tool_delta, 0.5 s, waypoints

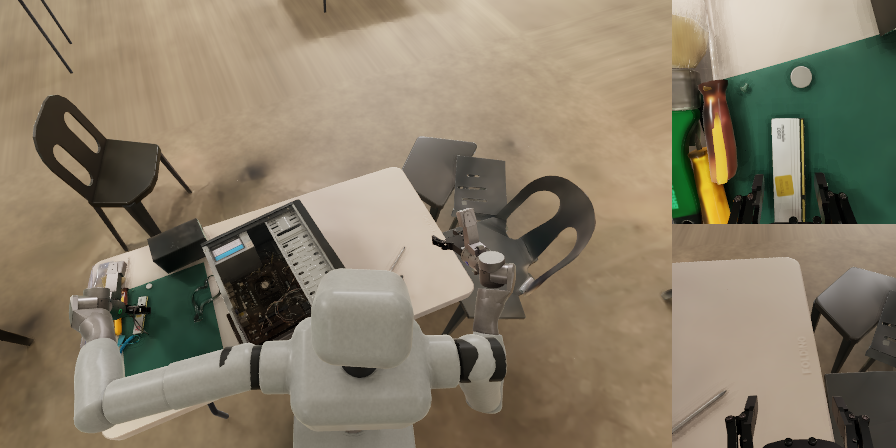R 339 1101 634, -26 60 76, 95 4 30, 70. L -676 1198 409, -4 97 25, 99 0 16, 48. Camera 1217, -2 85 53, 100 2 0

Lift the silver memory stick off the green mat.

L498500507500500500499
